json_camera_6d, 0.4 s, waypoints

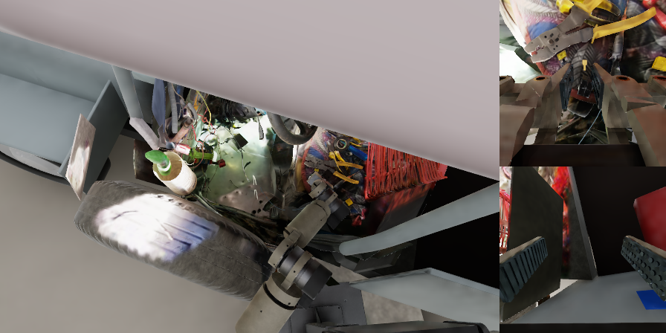R 886 242 1020, -9 -23 97, 79 58 21, 76. L 273 52 1336, 23 -5 97, 74 65 -14, 20. Camera 1329, 6 -36 -93
{"right": {"position": [0.886, 0.242, 1.020], "rotation": [0.605, -0.786, -0.128, 0.791, 0.575, 0.208], "gripper": 0.076}, "left": {"position": [0.273, 0.052, 1.336], "rotation": [0.624, -0.757, -0.193, 0.745, 0.651, -0.144], "gripper": 0.020}}

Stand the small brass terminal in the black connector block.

{"right": {"position": [0.886, 0.242, 1.020], "rotation": [0.605, -0.786, -0.128, 0.791, 0.575, 0.208], "gripper": 0.076}, "left": {"position": [0.288, 0.050, 1.375], "rotation": [0.618, -0.761, -0.197, 0.751, 0.646, -0.137], "gripper": 0.019}}
